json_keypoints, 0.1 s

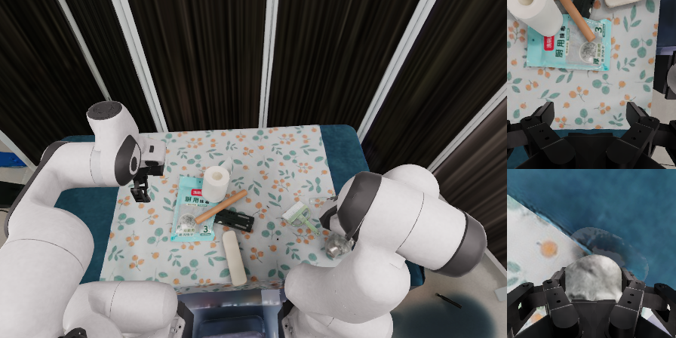R 284 -420 47, -1 -1 -100, -74 -67 1, 59. L 335 252 315, 2 -1 -100, -100 -3 -2, 85. Camera -121 -33 1104, 55 -3 -83, -1 -100 3
{"right": {"points": [284.8, -418.9, 166.6, 313.1, -392.9, 46.2, 254.2, -446.1, 47.0]}, "left": {"points": [332.7, 254.1, 435.1, 282.3, 250.5, 314.3, 387.1, 254.1, 315.9]}}

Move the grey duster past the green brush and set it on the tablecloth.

{"right": {"points": [290.9, -427.4, 146.1, 304.6, -413.8, 26.1, 275.8, -440.4, 26.2]}, "left": {"points": [332.7, 254.0, 435.0, 282.2, 250.5, 314.2, 387.0, 254.1, 315.9]}}
